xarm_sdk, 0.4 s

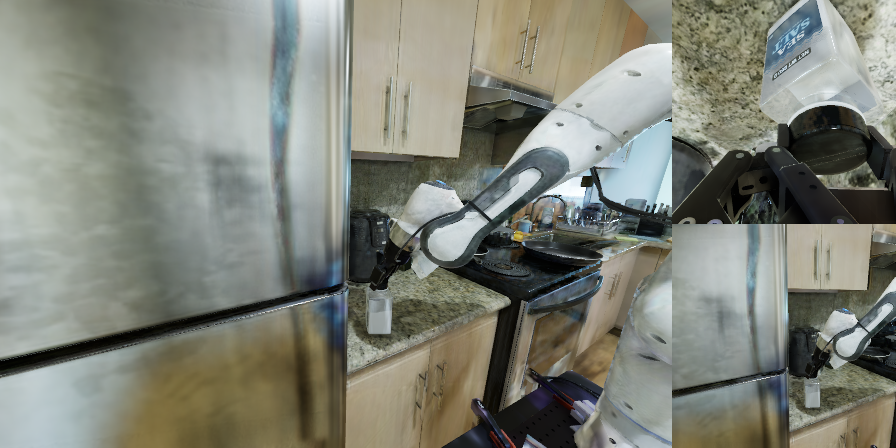R 452 264 162, 38 17 -91, -41 91 0, 55. Camera -58 617 484, 91 -37 -21, -38 -93 0
arm.set_servo_cartesian([452.2, 264.3, 162.1, -179.7, 24.6, -155.8])
arm.set_gripper_position(533)

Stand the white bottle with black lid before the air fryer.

arm.set_servo_cartesian([451.5, 265.0, 184.4, -180.0, 25.3, -155.6])
arm.set_gripper_position(144)
